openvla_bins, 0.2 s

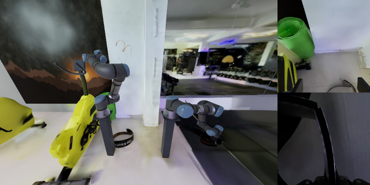R 1040 730 1114, 4 91 41, -22 40 -89, 9. L -455 -264 1124, 6 65 76, 100 1 -8, 88. Camera 1202, -2 -94 -34

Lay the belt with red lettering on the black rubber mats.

127 136 130 128 128 128 0 128 128 128 128 128 128 255
